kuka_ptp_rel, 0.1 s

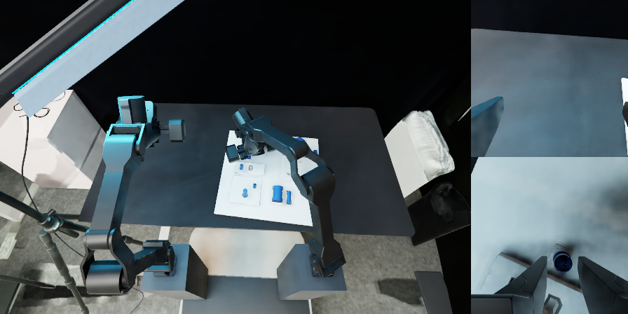R joints 30 121 93 -48 3 12, 401 -30 44, 24 7 -97, 30 -95 0, 22. L joints 0 69 74 -44 0 0, 352 252 284, 78 0 -63, 0 -100 0, 86. Camera -134 4 867, 54 2 -84, 0 -100 -2

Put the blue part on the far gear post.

R: PTP_REL {A1 0.02, A2 -0.35, A3 0.77, A4 -1.08, A5 0.03, A6 0.06}
R: GRIP(47.8)
